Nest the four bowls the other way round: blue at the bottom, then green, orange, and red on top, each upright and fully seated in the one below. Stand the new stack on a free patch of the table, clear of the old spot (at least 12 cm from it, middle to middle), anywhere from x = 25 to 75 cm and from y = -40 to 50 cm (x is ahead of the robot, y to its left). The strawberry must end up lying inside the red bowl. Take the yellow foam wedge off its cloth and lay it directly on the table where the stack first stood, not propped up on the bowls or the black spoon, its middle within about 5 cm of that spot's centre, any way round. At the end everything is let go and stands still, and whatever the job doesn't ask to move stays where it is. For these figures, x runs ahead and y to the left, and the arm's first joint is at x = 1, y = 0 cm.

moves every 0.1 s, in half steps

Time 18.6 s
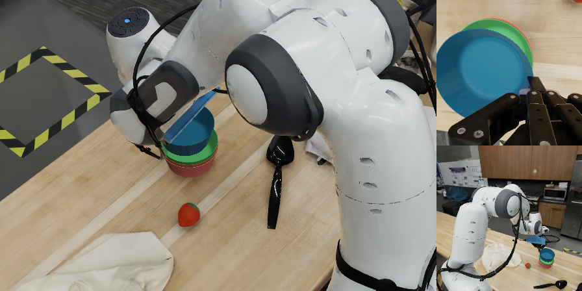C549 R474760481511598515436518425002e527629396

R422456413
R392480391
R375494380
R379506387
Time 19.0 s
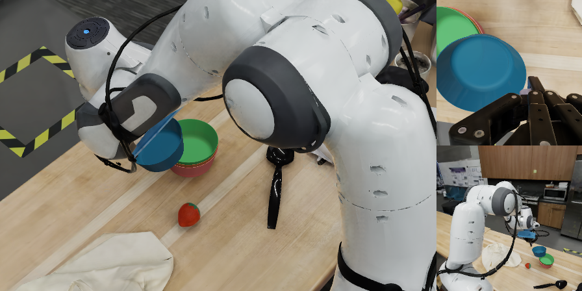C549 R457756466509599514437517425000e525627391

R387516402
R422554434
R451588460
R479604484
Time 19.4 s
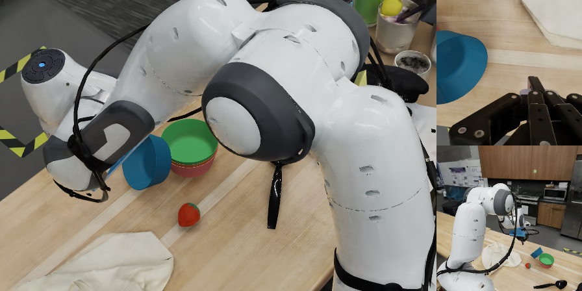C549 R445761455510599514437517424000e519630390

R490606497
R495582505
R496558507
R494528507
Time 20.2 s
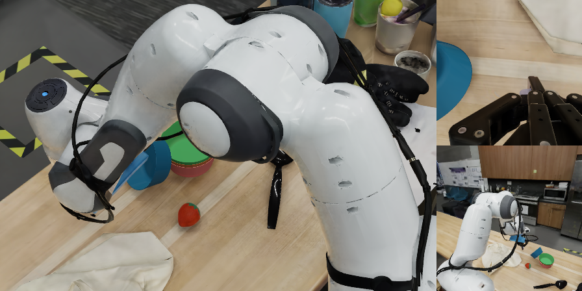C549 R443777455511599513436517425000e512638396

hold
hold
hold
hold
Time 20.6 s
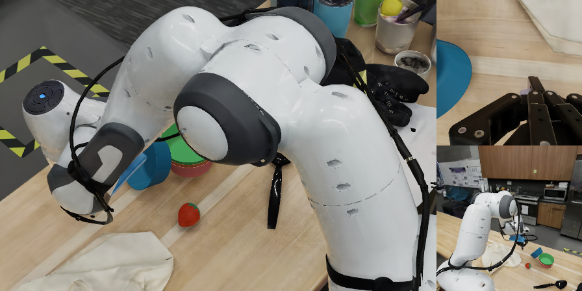C549 R443777454511598514437518425000e511638395

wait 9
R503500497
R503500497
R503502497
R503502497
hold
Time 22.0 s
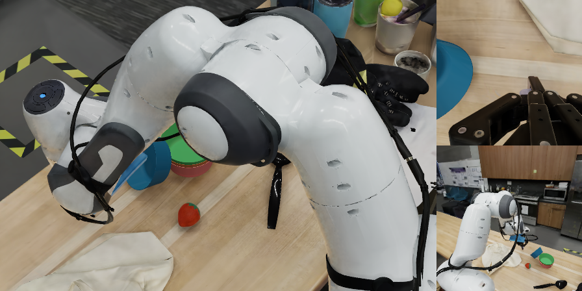C549 R443777455511598514436518425000e512638395

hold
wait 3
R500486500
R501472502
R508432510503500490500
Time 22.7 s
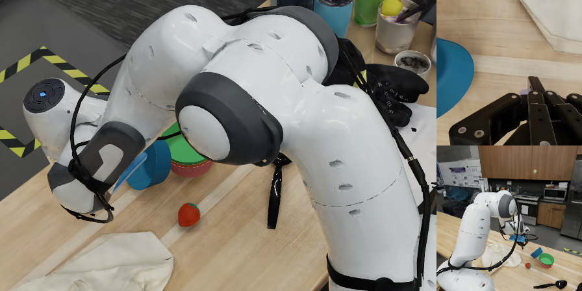C549 R443775455511598514436518425000e512637394

R514398516506502479500
R527382540513504458533
R528378565522504442533
R532410597527504431531
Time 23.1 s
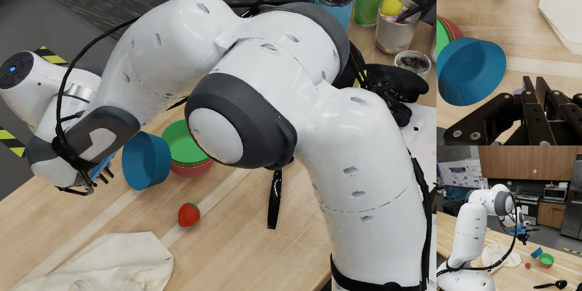C549 R449758459530594518440533427016e513634391

R532444620530506425521
R536488636529508429512
R540522645531508432500
R544552623523504450500
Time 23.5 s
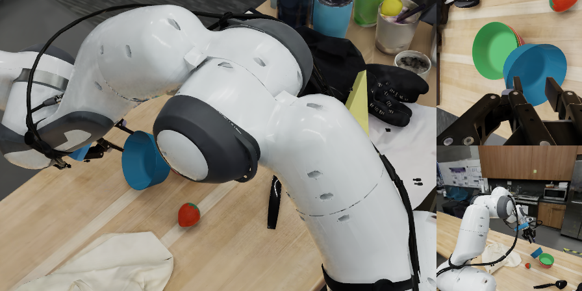C549 R458752475559576526453559434033e504643394

R544566601517502465500
R534558567511500480500
R525540546509500488500
R514526535508500494500
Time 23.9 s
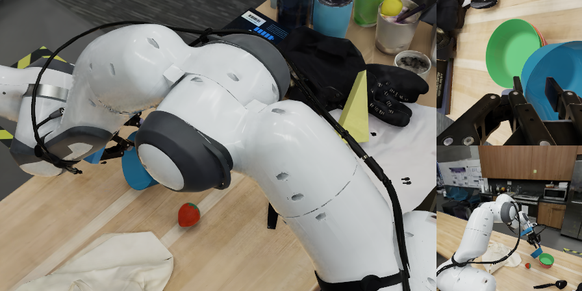C549 R465760483567568528459566437033e499652398

R508520531507498498500
R501516527507498498500
R498516524507496498500
R496514522507496498500
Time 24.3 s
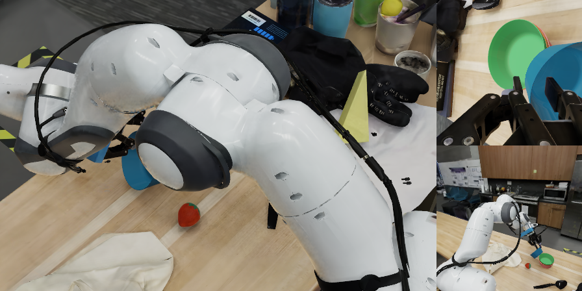C549 R467761484568568528459566437033e499652398

R494514521506496500500
R493514519506496500500
R493514519506496500500
R496512515
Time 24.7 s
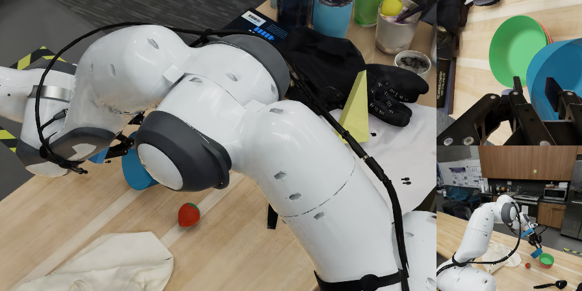C549 R466761485568567530460567438033e499653399

R497510512
R496504509
R496500507
R497496503
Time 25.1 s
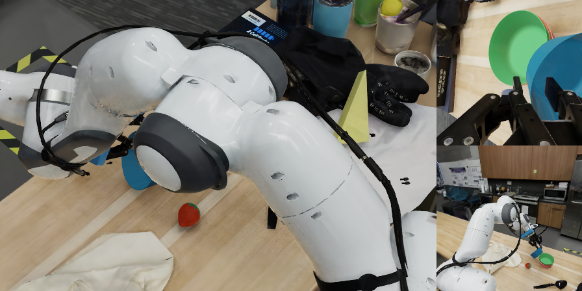C549 R466763486567567531461568438033e499654399

R498496501
hold
hold
hold
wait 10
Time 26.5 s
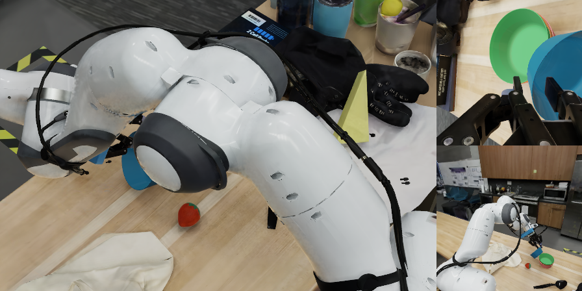C549 R466762487567567531460568439033e498654399

R503500497499502498467
R501500498499500498467
R501500498498500499470
R498500499498500499479
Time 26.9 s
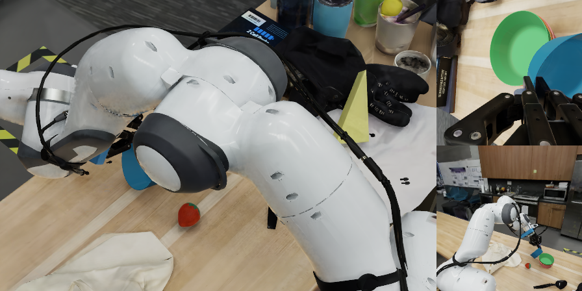C549 R466762487568567531461569439007e498654399

R496500499498500499489
hold
hold
hold
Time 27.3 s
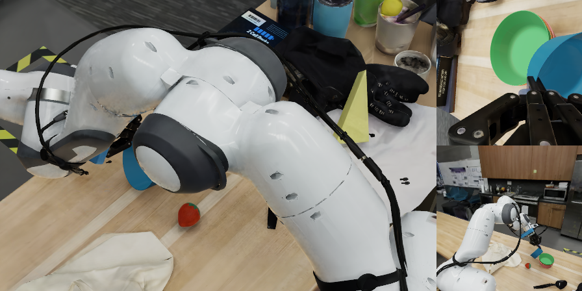C549 R466762487568566531461569438002e498654399

R495488497499500502498
R492476492499500504498
R486462484488502522498
R482452475477502539498
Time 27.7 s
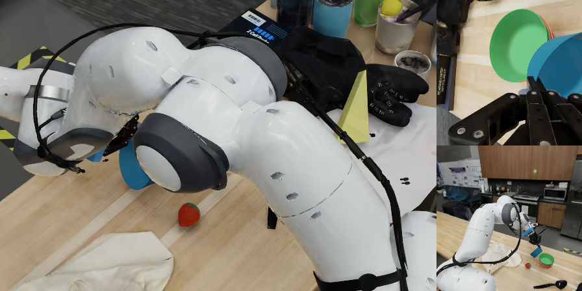C549 R464761486566569529459566437002e500653399

R480460466469502556498
R485472463464500565498
R495492457463500569498
R498510452465500569498
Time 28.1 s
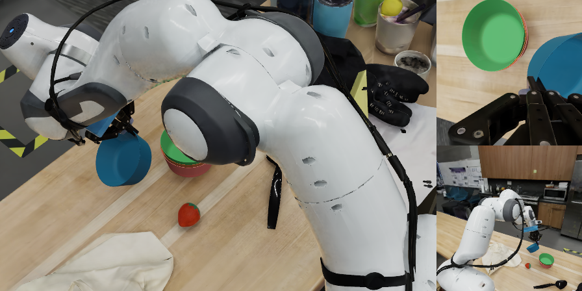C549 R459758483542590514442538428002e509644401

R500522452466500567498
R502528453466500566498
R503534459468500566498
R504536468468502566498
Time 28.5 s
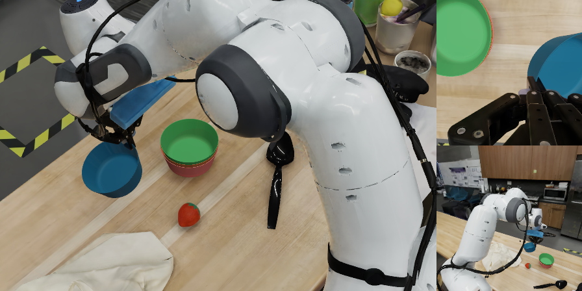C549 R457764479510599494436502424002e520639405

R506548477475502555498
R510558484482502545498
R505562489491502527498
R501562490498502516498
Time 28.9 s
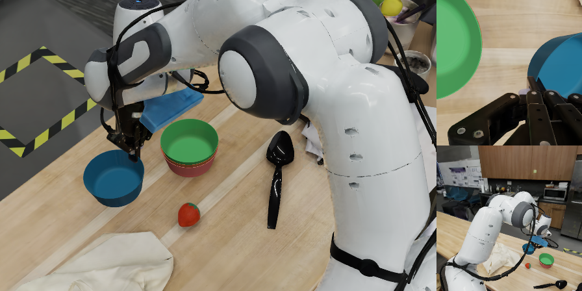C549 R459772477490598483437481425002e526640411

R496552493502502509498
R495540495502502507498
R499522498503504505498
R502510501503504505498
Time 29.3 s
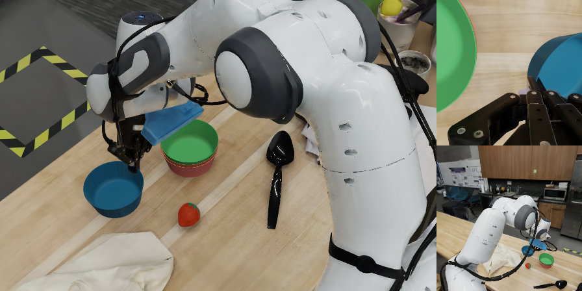C549 R458778476489598482438479424002e525643413

R503502503503504503498
R503498503503504503498
R503498503503504503498
R503498503503504503498
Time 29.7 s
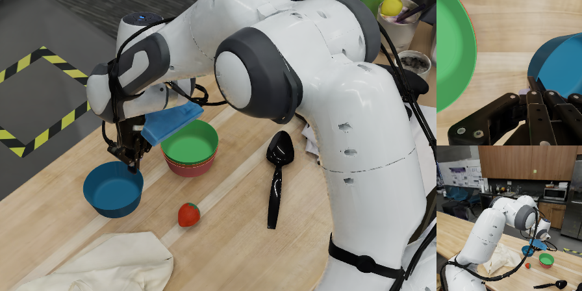C549 R457778476488598483438479425002e525643413

R504500501503504503498
R506500500
R507500496
R507496496
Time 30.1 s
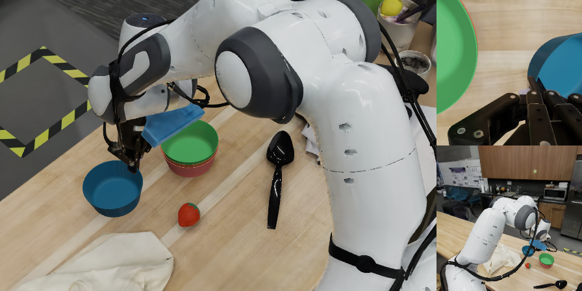C549 R457779476487598484437479425002e525643413

R505496495
R505496497
R503496497
R502496499
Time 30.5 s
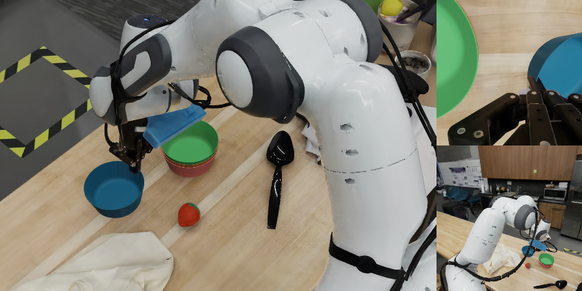C549 R458778476487598484437479425002e525643413

hold
hold
hold
hold
